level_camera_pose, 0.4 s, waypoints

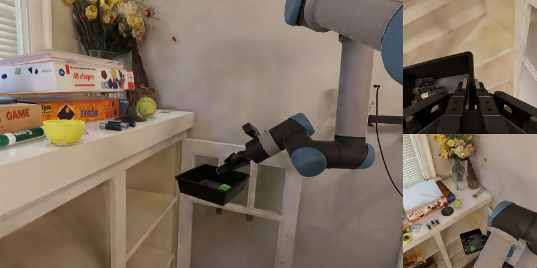R 88 258 810, -76 61 23, 50 32 81, 8. Camera 103, 1 18 98, 100 -6 0
R522565453424561523550532581008

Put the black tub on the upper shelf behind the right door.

R523575444424561522550533580000
